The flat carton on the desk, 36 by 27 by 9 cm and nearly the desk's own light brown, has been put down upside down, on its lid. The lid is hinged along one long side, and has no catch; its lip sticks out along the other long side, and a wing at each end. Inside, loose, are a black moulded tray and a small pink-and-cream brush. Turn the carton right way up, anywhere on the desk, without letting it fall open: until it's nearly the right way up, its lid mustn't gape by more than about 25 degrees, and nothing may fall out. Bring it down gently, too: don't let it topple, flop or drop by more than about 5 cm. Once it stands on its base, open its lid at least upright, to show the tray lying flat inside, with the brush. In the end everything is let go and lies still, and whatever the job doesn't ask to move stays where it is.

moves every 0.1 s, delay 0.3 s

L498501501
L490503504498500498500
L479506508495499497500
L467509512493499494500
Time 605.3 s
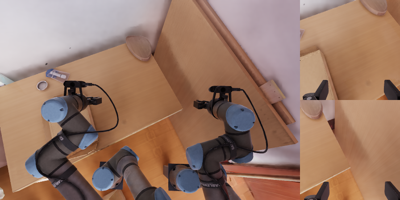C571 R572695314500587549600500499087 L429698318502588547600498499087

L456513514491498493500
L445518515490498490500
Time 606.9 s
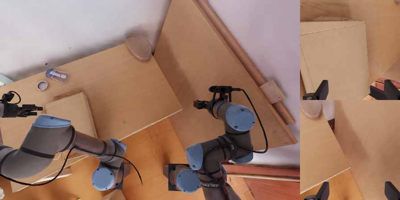C571 R572695314500587549600500499087 L336753313565573520571432517087

L472553466504495486500
L480544471503496488500
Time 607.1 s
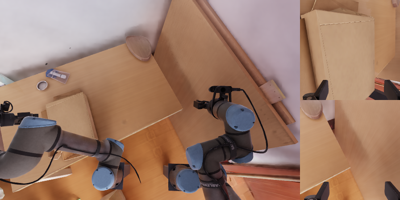C571 R572695314500587549600500499087 L327766305573564524562424519087

L486533478503497491500
L492520487502498495500
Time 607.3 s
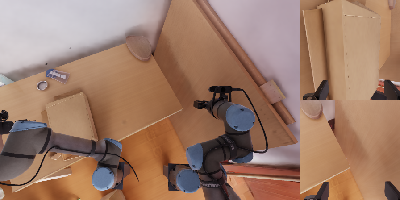C571 R572695314500587549600500499087 L320776298578556528553417518087

L496509494
L499502499
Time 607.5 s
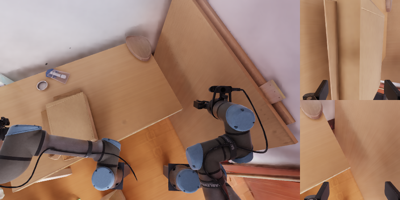C571 R572695314500587549600500499087 L317784293581550531547413518087

hold
hold
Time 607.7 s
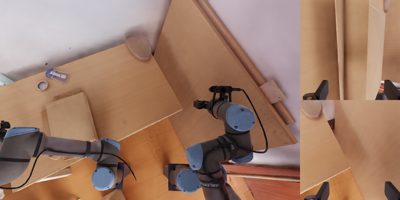C571 R572695314500587549600500499087 L316787291582547532544412517087

hold
R495500503500499500500
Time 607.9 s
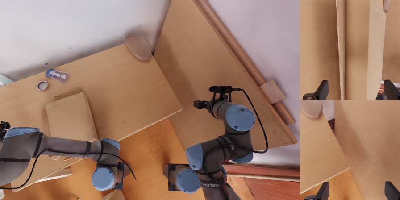C571 R572695314500587549600500500087 L316787290582547532544412517087

R482500512499494502500
R461500526498488504500
R438501539497481506500
R416503547496475507500
R396507552495470509500
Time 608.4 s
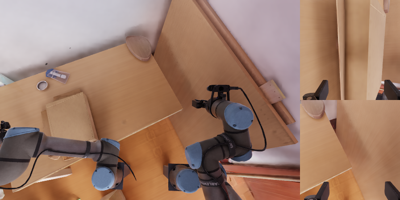C571 R569695316497587548600501504087 L316788290582547532544412517087

R378511552495466511500
R362517549495463513500
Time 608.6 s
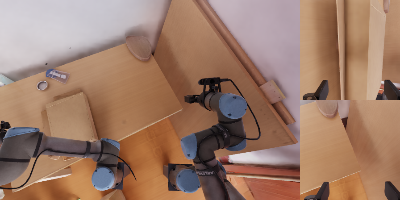C571 R557695324488588546599505516087 L316788290582547532544412517087

R350522540496461514500
R401516523497474509500
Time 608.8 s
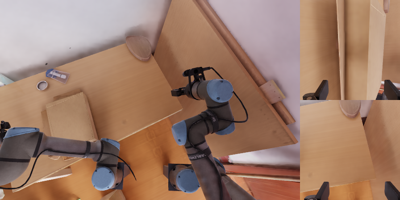C571 R537697333474588539593512534087 L316788290582547532544412517087

R397521515497474510500
R382528509497470513500
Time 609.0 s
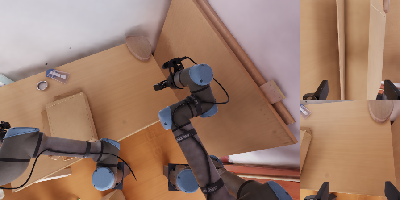C571 R512700341459587528581520555087 L316788290582547532544412517087

R394526507498474511500
R398530496498474512500
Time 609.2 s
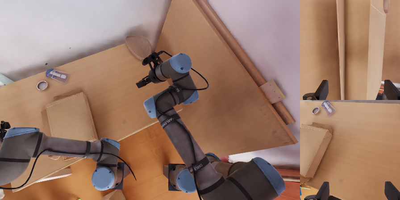C571 R492703345450584518569526568087 L316788290582547532544412517087

R389536487497472514500
R402533488497475512500
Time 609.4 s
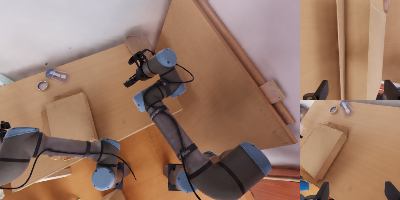C571 R470709347440580506552533579087 L316788290582547532544412517087

R411534480497477512500
R409540471497476514500
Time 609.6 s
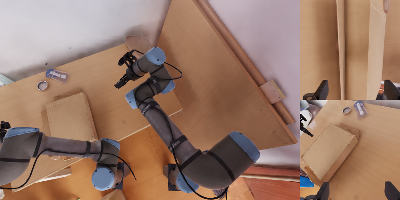C571 R454713346435576496538537585087 L316788290582547532544412517087

R383555456496469519500
R403554453496473517500
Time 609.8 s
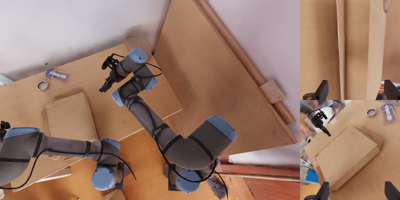C571 R435720343431570483520541589087 L316788290582547532544412517087

R422548454497477515500
R440542459497481513500
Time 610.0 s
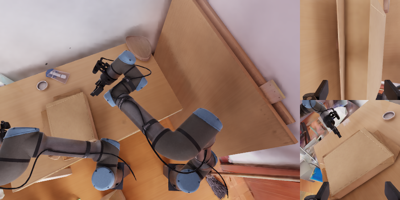C571 R416728337428562470501545590087 L316788290582547532544412517087

R458531467497486510500
R475520479498492506500
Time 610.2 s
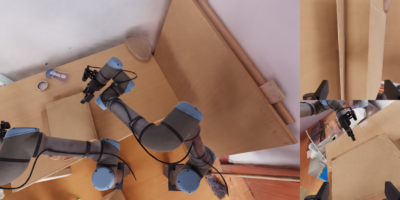C571 R399737329428554456481546587087 L316788290582547532544412517087

R489509490499497503500
R497503498
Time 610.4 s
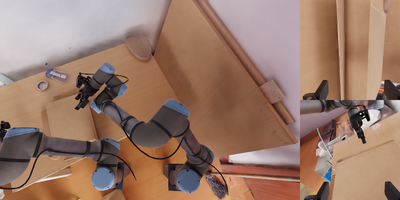C571 R389745321430547447468545583087 L316788290582547532544412517087

hold
hold
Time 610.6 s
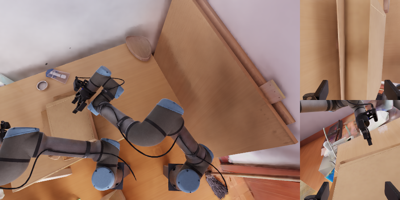C571 R385748318431544443462545581087 L316788290582547532544412517087

hold
hold
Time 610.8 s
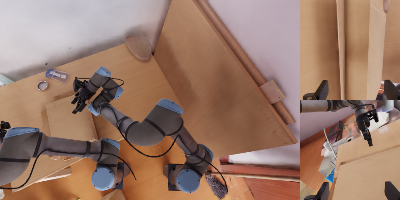C571 R385748317430544443462545581087 L316788290582547532544412517087

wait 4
L505503502
L510505503
L515507504
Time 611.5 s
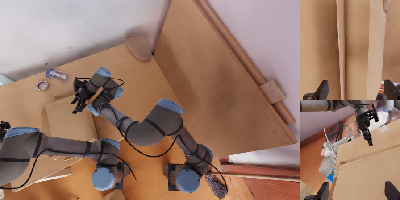C571 R385748317430544443462545581087 L316788290582547532544412517087

L514504505
L514505505
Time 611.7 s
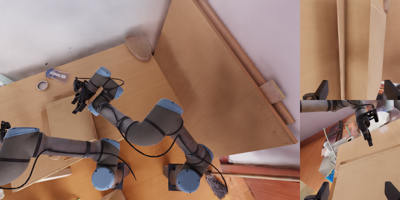C571 R385748317430544443462545581087 L317789291582547533544412517087

L514505505
L514505504
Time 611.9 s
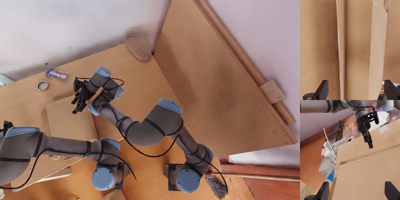C571 R385748317430544443462545581087 L319790291582547533543412518087

L513504504
L512504505
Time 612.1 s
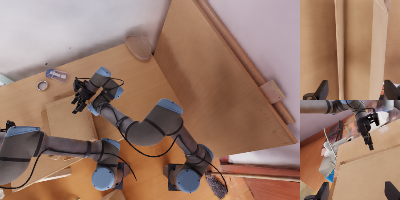C571 R385748317430544443462545581087 L322791292582547533543412518087

L513504506
L513504506
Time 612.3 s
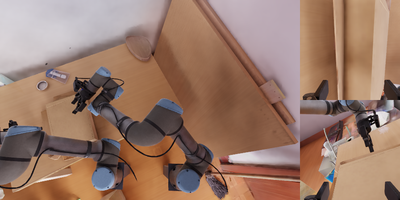C571 R385748317430544443462545581087 L324793293582547533543412518087

L514504506
L514505506
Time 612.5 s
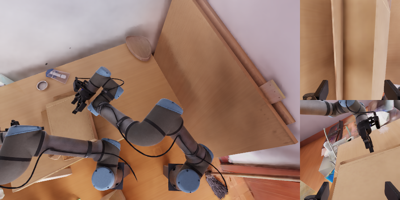C571 R385748317430544443462545581087 L327794294582547533543412518087

L514505506
L509503504
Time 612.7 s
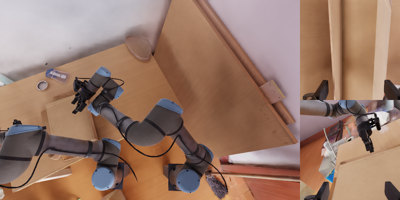C571 R385748317430544443462545581087 L329795295582547533543412518087

L506490503
L505479503
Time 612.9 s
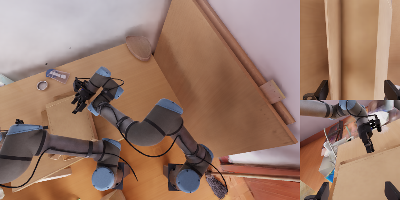C571 R385748317430544443462545581087 L332796296582547533543412518087

L507462504
L507454504
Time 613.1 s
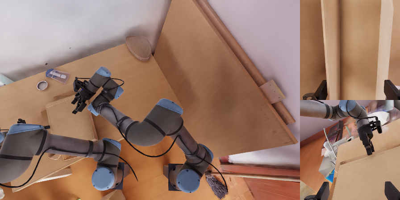C571 R385748317430544443462545581087 L333797296582547533543412518087

L511442505
L514438506
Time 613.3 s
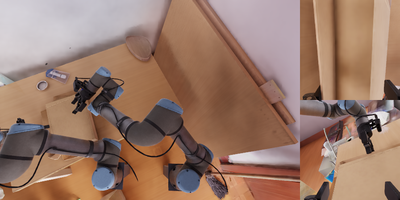C571 R385748317430544443462545581087 L334792297582547533544412518087

L521436509
L525438510
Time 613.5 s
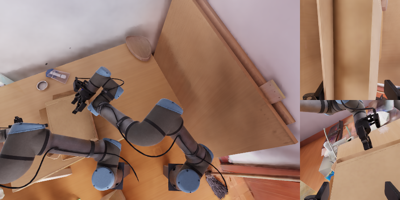C571 R385748317430544443462545581087 L336784297582547533543412518087

L531442513
L534444514
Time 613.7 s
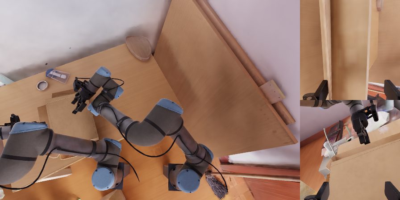C571 R385748317430544443462545581087 L339773298582547533544412518087

L540449516
L543452517
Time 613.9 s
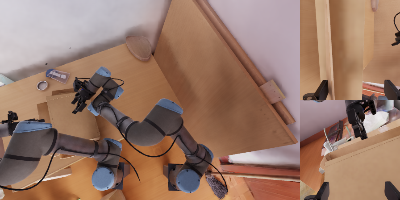C571 R385748317430544443462545581087 L343762300582547533544412518087

L542461516
L539467515
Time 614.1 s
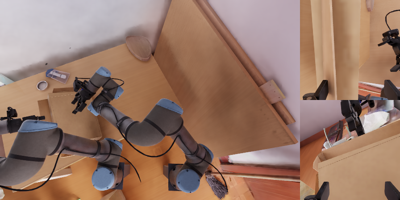C571 R385748317430544443462545581087 L349752303582547533544412518087

L524481509
L511491504
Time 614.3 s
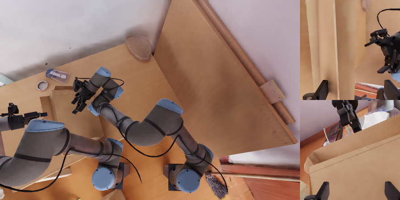C571 R385748317430544443462545581087 L357744306582547533544412518087

hold
hold
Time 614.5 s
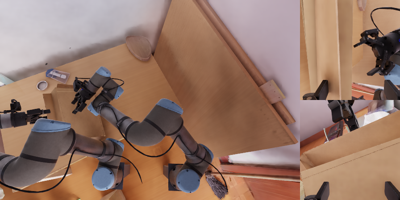C571 R385748317430544443462545581087 L364739309582547533544412518087

hold
R502500501500500500460 L505497502
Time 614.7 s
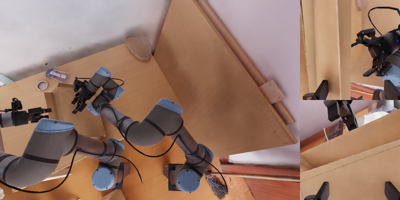C571 R385748317430544443462545581087 L365738309582547533544412517087

R505499501500500500460 L510494504
R507499502500500500460 L514492506
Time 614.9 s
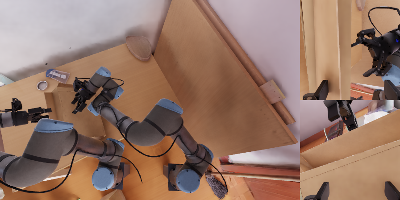C571 R385748317430544443462545581087 L365738309582547533544412517087

R508498502500500500460 L515492506500500499500
R507497502500499500460 L515492506
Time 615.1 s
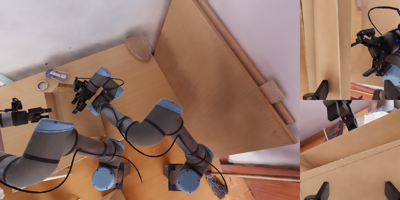C571 R385749318430544443462545581080 L366737309582547532544412517087

R508497502500499500460 L514492506
R507496502500500500463 L514492506
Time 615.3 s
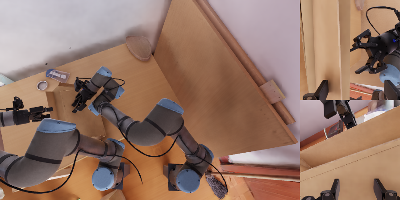C571 R386749318431544443462545581052 L368736310582547532544412517087

R506496502501500500477 L512494505
R508497503501500500492 L513494505
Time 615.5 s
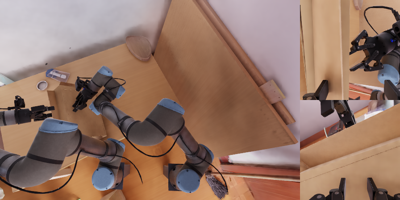C571 R388749318431544442462546580031 L371734311582547532543411517087

R512497504 L513495506
R514497505 L515494506
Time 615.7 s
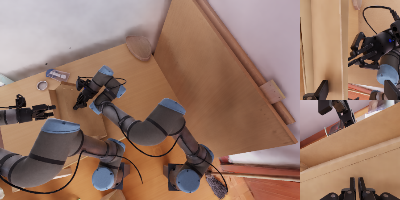C571 R389748319431544442462546580005 L373733312582547532543411517087

R514497504 L514494506
R513497505 L514494506
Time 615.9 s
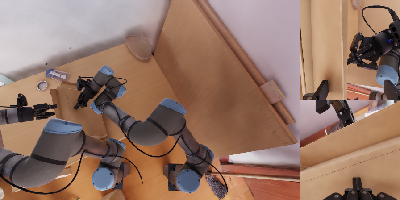C571 R390748320431544442462545581001 L375732313582547532543411517087

R514496505 L515494507
R514497505 L515494506
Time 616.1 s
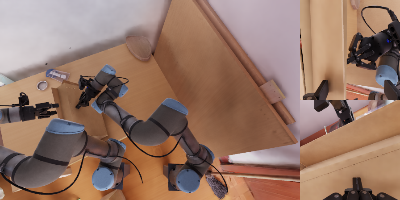C571 R393748321431544443462545581001 L378731314582546532543411517087

R513497504 L513495505
R512498504 L513496505
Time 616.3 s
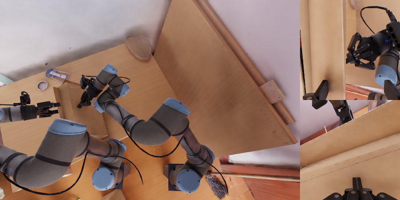C571 R395748322431544443462545581001 L380730315582546532543411517087

R513499504 L514496506
R514499505 L516496507
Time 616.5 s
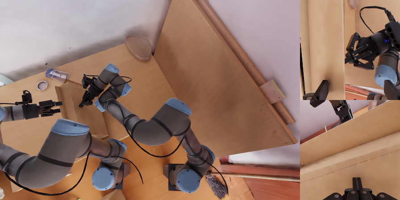C571 R398748322431544443462545581001 L383729316582547532543411517087

R514499505 L515496507
R513499505 L515497506
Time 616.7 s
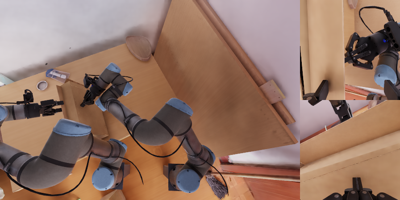C571 R400748323431544443462545581001 L385728317582546532543411518087

R513500504 L515497506
R514499505 L515497506
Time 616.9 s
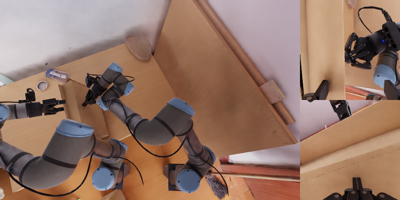C571 R402748324431544443462545581001 L388727319582546532543411518087

R513499504 L514497506
R512500504 L513498506
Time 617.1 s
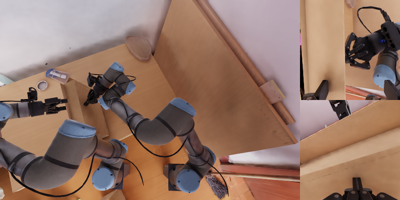C571 R405749325431544443462545581001 L391727320582546532543411518087

R512501504 L514499506
R513502505 L515499507
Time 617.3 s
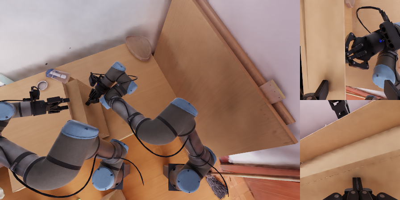C571 R407749326431544443462545581001 L394726321582546532543411518087

R514502505 L516499506
R513502504 L516499506
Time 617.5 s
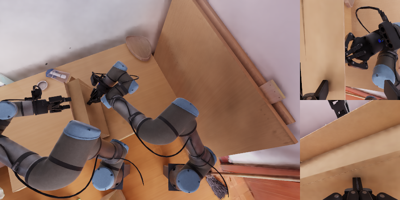C571 R409749327431544443462545581001 L396726322582546532543411518087

R513501504 L516499506
R513501504 L515499507
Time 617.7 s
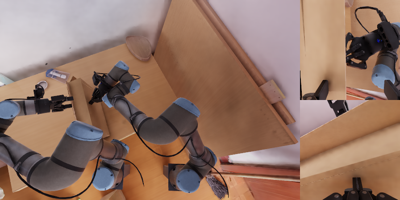C571 R411750328431544443462545581001 L399726323582546532543411518087

R512501504 L514499506
R512501504 L514500506
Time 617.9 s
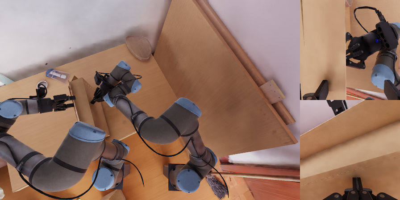C571 R414751329431544443462545581001 L402726324582546532543411518087

R512500504 L514500506
R513499505 L515500507
